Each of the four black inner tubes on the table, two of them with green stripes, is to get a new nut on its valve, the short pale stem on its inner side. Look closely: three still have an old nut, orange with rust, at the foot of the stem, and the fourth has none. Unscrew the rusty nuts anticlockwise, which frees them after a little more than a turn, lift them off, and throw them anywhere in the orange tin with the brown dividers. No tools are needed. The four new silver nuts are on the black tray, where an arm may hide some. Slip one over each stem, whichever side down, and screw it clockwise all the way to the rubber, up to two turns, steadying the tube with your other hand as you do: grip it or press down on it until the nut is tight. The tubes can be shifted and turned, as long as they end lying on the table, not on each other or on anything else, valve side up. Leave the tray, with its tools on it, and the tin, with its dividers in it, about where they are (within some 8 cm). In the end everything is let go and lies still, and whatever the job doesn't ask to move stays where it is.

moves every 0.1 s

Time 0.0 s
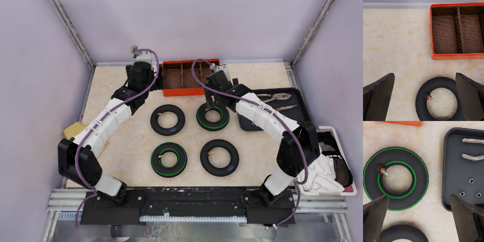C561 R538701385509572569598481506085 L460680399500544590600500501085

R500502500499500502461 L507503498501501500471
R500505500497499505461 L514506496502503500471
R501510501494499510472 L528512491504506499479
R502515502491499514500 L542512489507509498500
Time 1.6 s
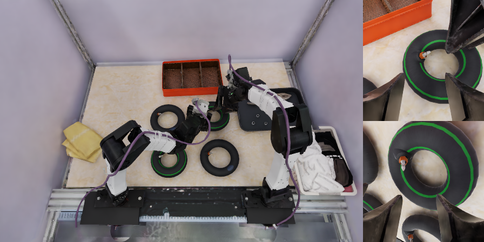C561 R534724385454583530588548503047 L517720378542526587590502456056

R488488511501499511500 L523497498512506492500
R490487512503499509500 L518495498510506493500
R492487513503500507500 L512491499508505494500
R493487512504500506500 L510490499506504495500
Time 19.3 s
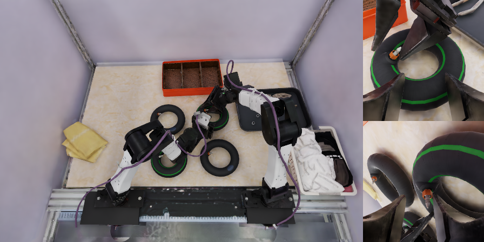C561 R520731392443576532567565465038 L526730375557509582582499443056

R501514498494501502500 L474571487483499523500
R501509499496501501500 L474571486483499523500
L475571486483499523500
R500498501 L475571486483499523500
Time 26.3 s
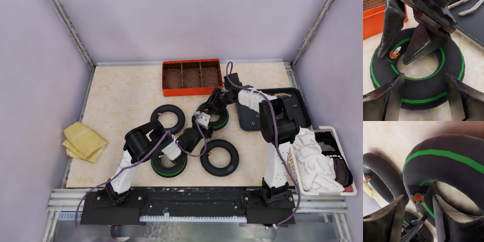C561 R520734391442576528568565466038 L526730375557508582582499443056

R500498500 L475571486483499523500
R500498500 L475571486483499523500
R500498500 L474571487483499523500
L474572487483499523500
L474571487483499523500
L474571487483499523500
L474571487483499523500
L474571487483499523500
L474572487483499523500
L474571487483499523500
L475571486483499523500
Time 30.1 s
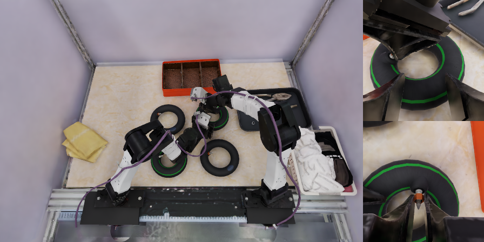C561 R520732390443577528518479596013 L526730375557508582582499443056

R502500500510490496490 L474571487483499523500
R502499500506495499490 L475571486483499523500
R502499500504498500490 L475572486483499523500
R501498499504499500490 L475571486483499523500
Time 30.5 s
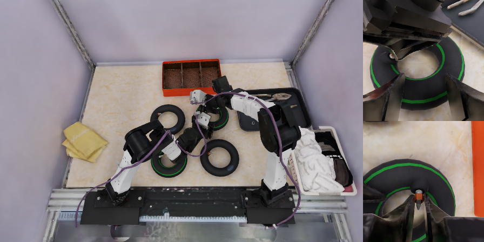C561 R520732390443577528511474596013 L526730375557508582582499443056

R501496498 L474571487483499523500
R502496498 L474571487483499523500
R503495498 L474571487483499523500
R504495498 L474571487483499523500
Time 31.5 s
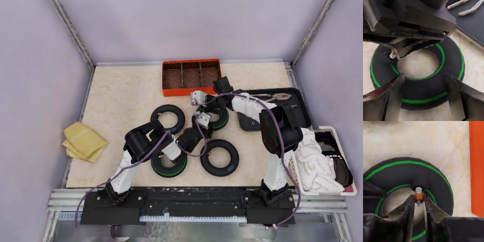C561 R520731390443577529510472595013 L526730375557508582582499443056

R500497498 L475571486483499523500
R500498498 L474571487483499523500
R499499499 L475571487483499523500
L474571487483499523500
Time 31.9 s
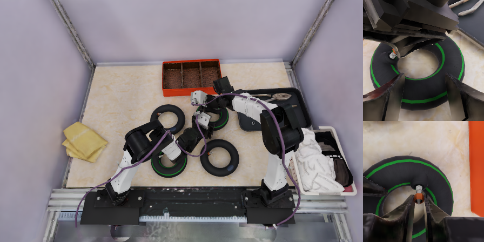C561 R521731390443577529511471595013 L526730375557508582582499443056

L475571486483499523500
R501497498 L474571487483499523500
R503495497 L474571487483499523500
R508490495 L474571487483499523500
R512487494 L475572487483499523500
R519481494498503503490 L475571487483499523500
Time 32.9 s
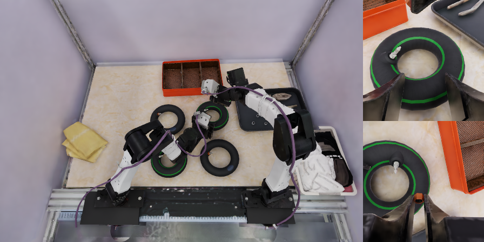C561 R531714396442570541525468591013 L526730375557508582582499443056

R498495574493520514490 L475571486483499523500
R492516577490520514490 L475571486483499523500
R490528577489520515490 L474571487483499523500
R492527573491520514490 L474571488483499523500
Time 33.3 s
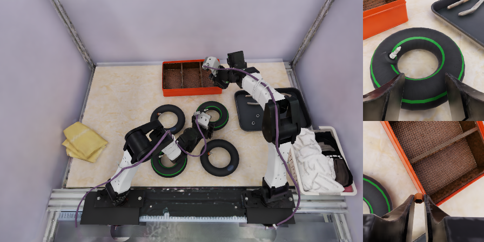C561 R530714420442565550545475586013 L526730375557508582582499443056

R494521569493519514490 L474571488483499523500
R496516557495516511490 L474571487483499523500
R497516548496514509490 L475571486483499523500
R500519534495512506490 L475571486483499523500
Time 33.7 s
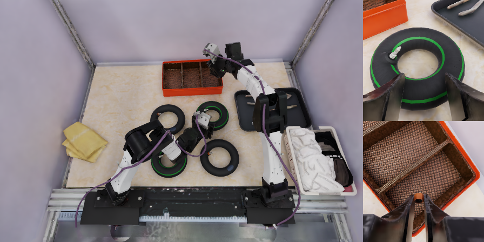C561 R528713438442558557559481579013 L526730375557508582582499443056

R501523524494510504490 L474571487483499523500
R503525516494508503490 L474571487483499523500
R504525511494506501490 L474571487483499523500
R504524508494505500490 L475571486483499523500
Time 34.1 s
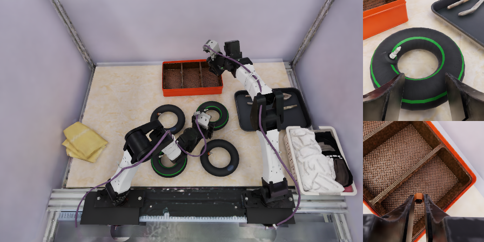C561 R528714442443557560563484576013 L526730375557508582582499443056

R504523507495504500490 L474571487483499523500
R504523506495503500514 L474571487483499523500
R504524504495503499513 L474571487483499523500
R504524504495503499512 L475571486483499523500
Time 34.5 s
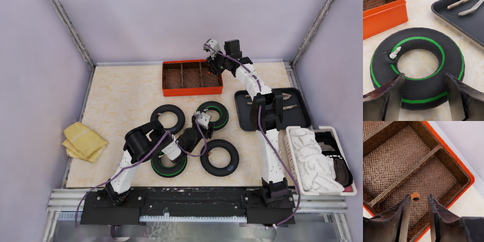C561 R528714442443556560564484575024 L526730375557508582582499443056

R504523503495503499500 L474571487483499523500
R503517501496502499500 L474571487483499523500
R502507501 L474571487483499523500
R501497501 L475571486483499523500
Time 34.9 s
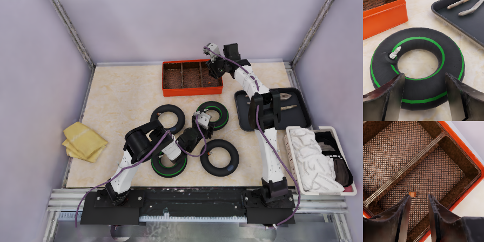C561 R529721443446561558566488574024 L526730375557508582582499443056

R499492502 L475571486483499523500
R499494501 L474571487483499523500
R499495501 L474571487483499523500
R499496501 L474571488483499523500
R499496500 L474571487483499523500
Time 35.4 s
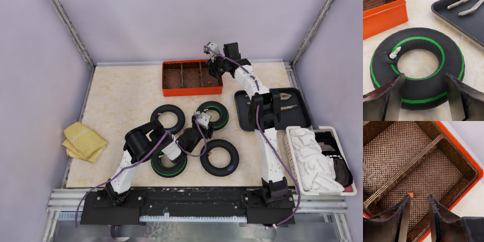C561 R529721443446560558566487574024 L526730375557508582582499443056

R499497500 L474571487483499523500
L475571486483499523500
L475571486483499523500
L474571487483499523500
L474571487483499523500
L474571487483499523500
L475571487483499523500
L474571487483499523500
R504495495499500499500 L474571487483499523500
R507492489497501498500 L474571487483499523500
R517488477493502495500 L475571486483499523500
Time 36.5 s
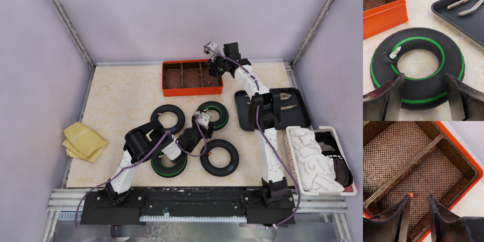C561 R529720443446560558566487574024 L526730375557508582582499443056

R526482465489504492500 L475571486483499523500
R538478449484505488500 L474571487483499523500
R548476440482506486500 L474572487483499523500
R554485431479506484500 L474571487483499523500
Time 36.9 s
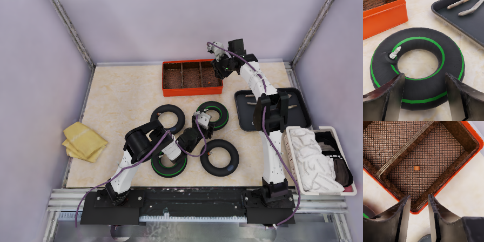C561 R538713431454571553569491572024 L526730375557508582582499443056

R556497426476507483500 L475571487483499523500
R556508423474507482500 L474571487483499523500
R555514422473506482500 L474571487483499523500
R555518421473506482500 L474571487483499523500
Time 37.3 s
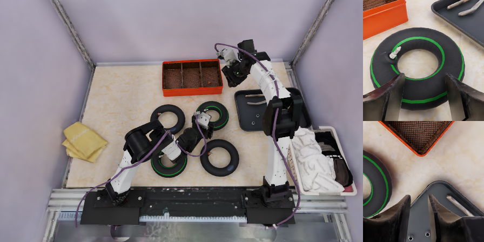C561 R552712412469586539573496568024 L526730375557508582582499443056

R555517421474505482500 L475571487483499523500
R555521423475505482500 L475571487483499523500
R553525425475505482500 L475571486483499523500
R545531435477505483500 L474571487483499523500
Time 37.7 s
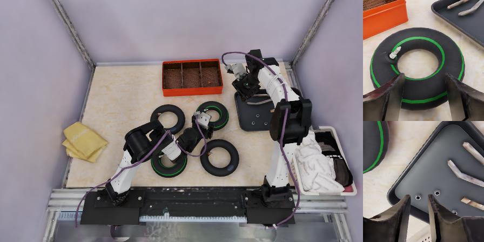C561 R567718393485597521577499563024 L526730375557508582582499443056

R538536445478504485500 L474571487483499523500
R527535460482503487500 L474571487483499523500
R519533469484502490500 L475571487483499523500
R513528478487502492500 L475571487483499523500
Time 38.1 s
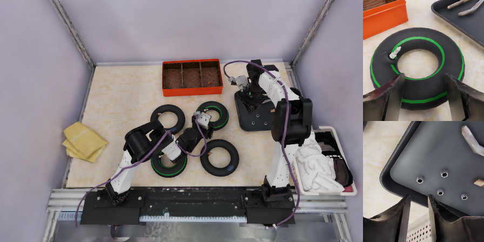C561 R573725384494599509579499561024 L526730375557508582582499443056

R509528482488502493500 L474571487483499523500
R507527484488502495500 L474571487483499523500
R506524484489501496500 L474571487483499523500
R504519485491501497500 L475571486483499523500
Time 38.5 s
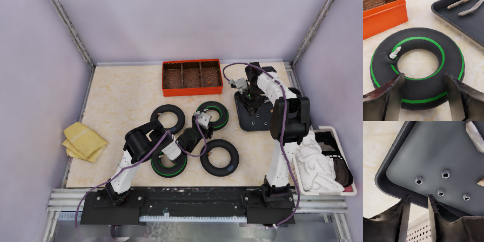C561 R575729383498600505580498561024 L526730375557508582582499443056

R504516486492501497500 L475571486483499523500
R503515486492501497500 L475571486483499523500
R503514486492501498500 L474571487483499523500
R503514485492501498500 L474571487483499523500
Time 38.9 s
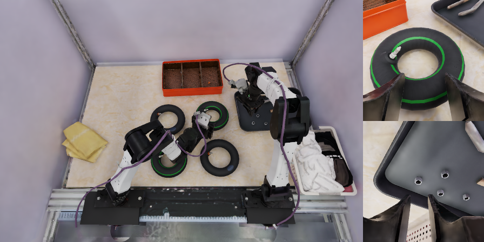C561 R575730383499600505580498560024 L526730375557508582582499443056

R503514485492501498500 L474571487483499523500
R502513486492500498500 L474571487483499523500
R502509490494500498500 L474571487483499523500
R501503494496500499500 L474571487483499523500
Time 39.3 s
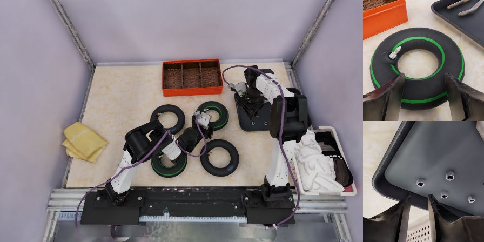C561 R576733381500600500580500560024 L526730375557508582582499443056

R501499496 L474571487483499523500
R500498497 L474571487483499523500
R500498498 L475571486483499523500
L475571486483499523500
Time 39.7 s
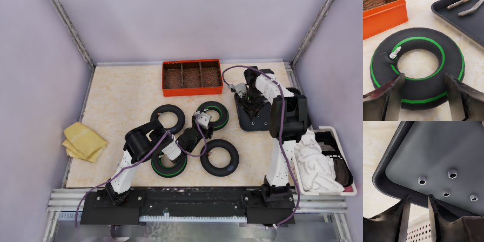C561 R576733379501600498580501560025 L526730375557508582582499443056

L475571486483499523500
R499499501 L474571487483499523500
R499499502 L474571488483499523500
R500499502 L474571487483499523500
R500499502 L474571487483499523500
R500499502 L475571487483499523500
R499499502 L474571487483499523500
R499499502 L475571487483499523500
R500499502 L474571487483499523500
R500499502 L475571486483499523500
R500499502 L474571487483499523500
R499499502 L475571487483499523500
R502505501501505500500 L474571487483499523500
R505512501501510500500 L475571486483499523500
R507518500501514500500 L474571487483499523500
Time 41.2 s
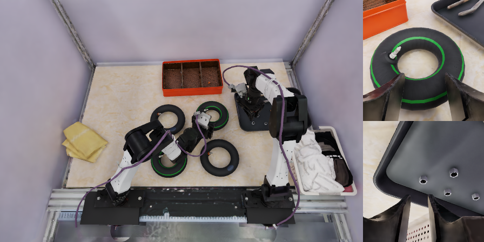C561 R576734379501600498582501557025 L526730375557508582582499443056

R509522498500515500500 L474571487483499523500
R508523496499513500500 L474571487483499523500
R505522497499509500500 L475571486483499523500
R502520498500505500500 L475571487483499523500
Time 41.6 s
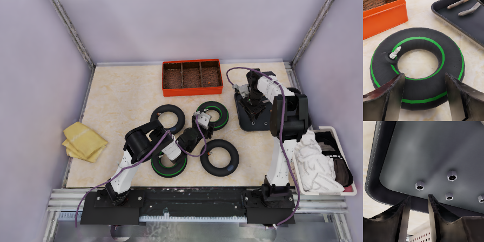C561 R578738379501600498588500548025 L526730375557508582582499443056

R501517498500503501500 L474571487483499523500
R502517497 L474571487483499523500
R502516497 L474571487483499523500
R502516497 L474571487483499523500
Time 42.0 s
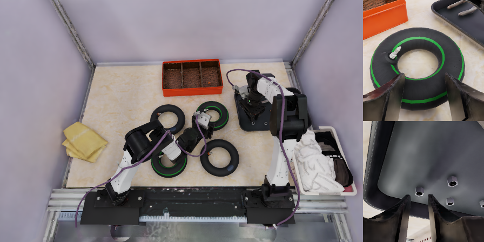C561 R578740379501600499588500547025 L526730375557508582582499443056

R502515496 L474571487483499523500
R502514496 L475571486483499523500
R502513496 L475571486483499523500
R502511496 L475571487483499523500
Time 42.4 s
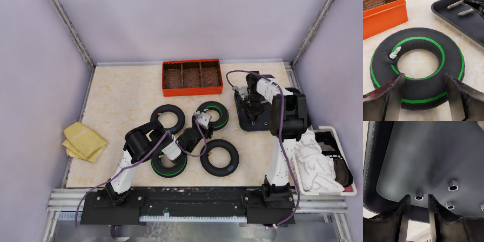C561 R578742380501600500588500547025 L526730375557508582582499443056

R502510495 L474571487483499523500
R502509495 L474571487483499523500
R502509495 L474571487483499523500
R502509495 L474571487483499523500
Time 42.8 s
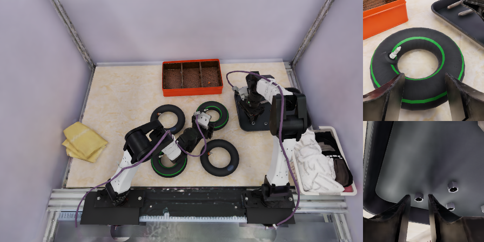C561 R578743379501600499588500547025 L526730375557508582582499443056

R502508495 L474572487483499523500
R501505497 L475571486483499523500
L475571486483499523500
L474571487483499523500
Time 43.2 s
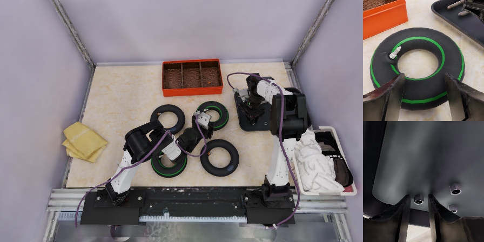C561 R579744378501600498589500546025 L526730375557508582582499443056

L474571487483499523500
L474571487483499523500
L474571487483499523500
L474571487483499523500
L474571487483499523500
L475571486483499523500
L475571486483499523500
L474571487483499523500
L474571487483499523500
L474571487483499523500
L475571487483499523500
L474571487483499523500
R499500501500500500476 L474571487483499523500
R499500501500500500476 L474571487483499523500
R498500500500500500484 L475571487483499523500
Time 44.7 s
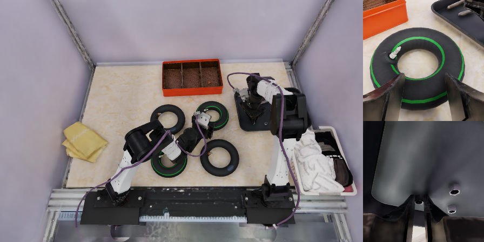C561 R579744378501600498589500545012 L526730375557508582582499443056

R498500499500500500489 L474571487483499523500
R498499499500500500489 L475571486483499523500
R499500499500500500489 L475571487483499523500
R499492499 L475571486483499523500
R499485499 L474571487483499523500
R497472500503494502490 L474571487483499523500
R494458502508488505490 L474571487483499523500
R486441503513480507490 L474571487483499523500
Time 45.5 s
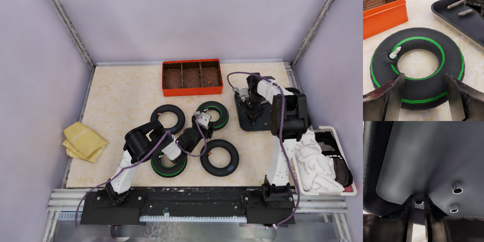C561 R577742379497600500588502548012 L526730375557508582582499443056

R479427505518473508490 L474571487483499523500
R467429503519469509490 L474571487483499523500
R457440500518466509490 L475571486483499523500
R448457499516466509490 L475571486483499523500
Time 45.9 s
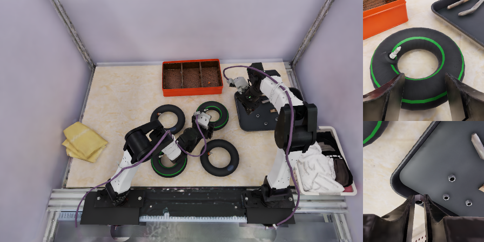C561 R567723381485597517573500568012 L526730375557508582582499443056

R444467499516466509490 L475571487483499523500
R440476502518467509490 L474571487483499523500
R438479507520467510490 L474571487483499523500
R437484512523468511490 L474571487483499523500
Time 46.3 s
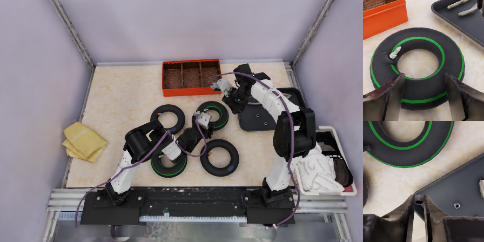C561 R549719380470593520549497587012 L526730375557508582582499443056

R436487517524468512490 L474571487483499523500
R444493519524471511490 L474571487483499523500
R449495521523473511490 L475571487483499523500
R460499521521478509490 L474571487483499523500
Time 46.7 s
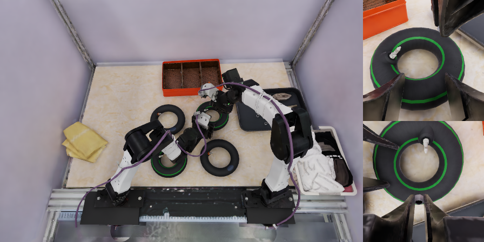C561 R533721383454585524526487596012 L526730375557508582582499443056

R467502520518481508490 L475571486483499523500
R476504517515485506490 L474571487483499523500
R481505514512487504490 L475571486483499523500
R487504511509490502490 L474571487483499523500
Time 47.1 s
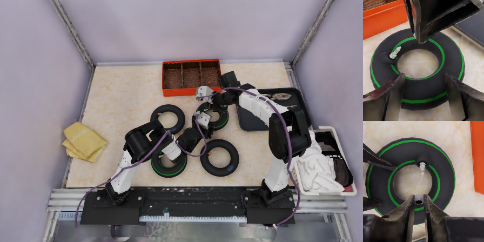C561 R527723386447580527517479596012 L526730375557508582582499443056

R489501509508492502490 L474571487483499523500
R492499506506494501490 L474571487483499523500
R494499504505496501490 L474571487483499523500
R495499503504496500490 L475571486483499523500
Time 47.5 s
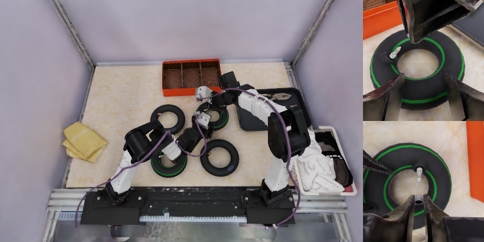C561 R526723387444578527514476596012 L526730375557508582582499443056

R495500503504497500490 L475571487483499523500
R496499503503497500490 L474571487483499523500
R496500502503497500490 L474571487483499523500
R498500501 L474571487483499523500
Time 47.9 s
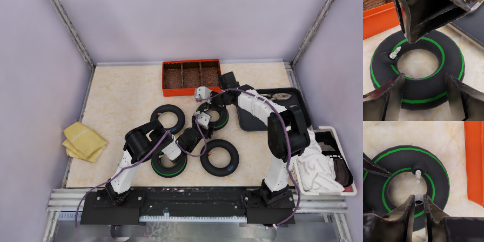C561 R525723388443578528512474596012 L526730375557508582582499443056

L475571486483499523500
L474571487483499523500
L474571487483499523500
L474571487483499523500
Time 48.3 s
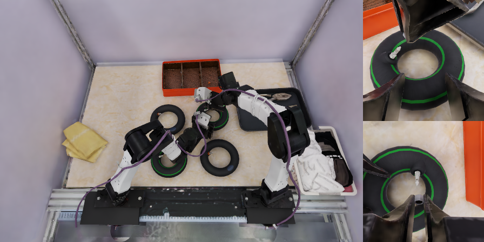C561 R525723388443577528511473596012 L526730375557508582582499443056

R498503500500502500490 L475571486483499523500
R496506500501503500490 L475571486483499523500
R495508500502504501490 L474571487483499523500
R496507501502505501490 L474571487483499523500
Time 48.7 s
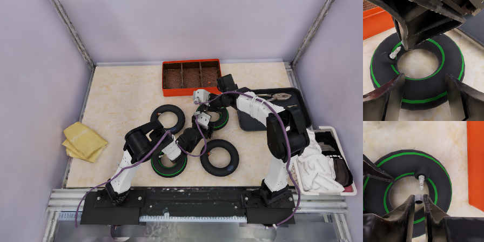C561 R523726386442577528510472596012 L526730375557508582582499443056

R498505505502506500490 L474571487483499523500
R499501509502506500490 L474571487483499523500
R500501509502506499490 L474571487483499523500
R501502508501505499490 L474571487483499523500
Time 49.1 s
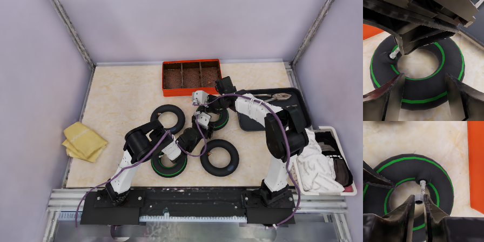C561 R521727387442576530511471595012 L526730375557508582582499443056

R502501506500505499490 L475571486483499523500
R503499506500505499490 L475571486483499523500
R503499505500505499490 L474571487483499523500
R503499505500504499490 L474571487483499523500
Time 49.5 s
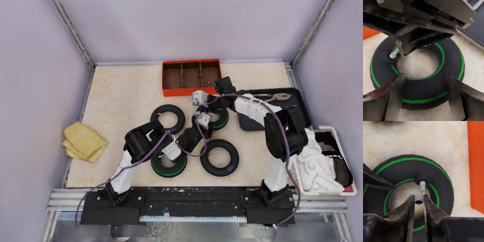C561 R521727387442576530512471595012 L526730375557508582582499443056

R503499505500504499490 L474571487483499523500
R503499505501504499490 L475571486483499523500
R502499505501503499490 L474571487483499523500
R501498504 L474571487483499523500
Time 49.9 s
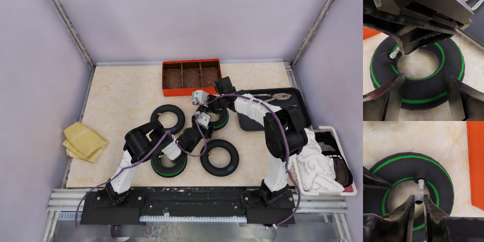C561 R522728388444577531514471595012 L526730375557508582582499443056

R500497503 L474571487483499523500
R500496502 L474571487483499523500
R499496501 L474571487483499523500
R499496501 L474571487483499523500
R499496501 L475571486483499523500
R499496501 L475571486483499523500
R499497501 L475571487483499523500
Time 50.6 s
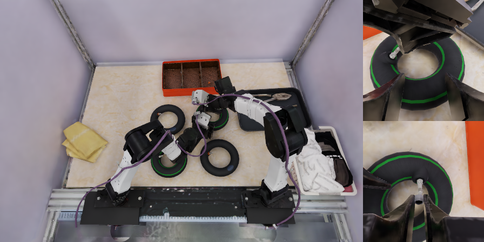C561 R522728388444577532515471595012 L526730375557508582582499443056

R499497501 L474571487483499523500
L474571487483499523500
L474571487483499523500
L474571487483499523500
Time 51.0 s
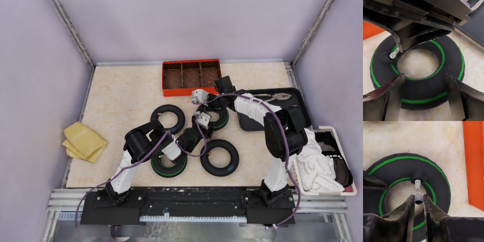C561 R522727389444576533515471594012 L526730375557508582582499443056

L474571487483499523500
L475571487483499523500
R500502498 L474572487483499523500
R499503498 L474572487483499523500
R498504499 L474571487483499523500
R497505499 L475571486483499523500
R496507500 L475571486483499523500
R496509501 L475571486483499523500
R495511503 L474571487483499523500
R494512504 L474571487483499523500
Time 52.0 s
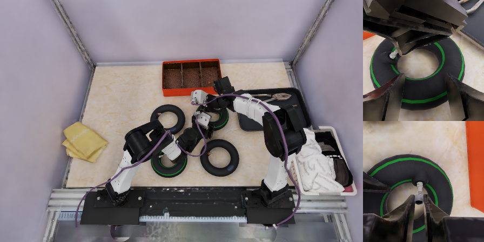C561 R521729389444577532514471595012 L526730375557508582582499443056

R494510504 L474571487483499523500
R494509504 L474571487483499523500
R494510503 L474571487483499523500
R495510503 L474571487483499523500
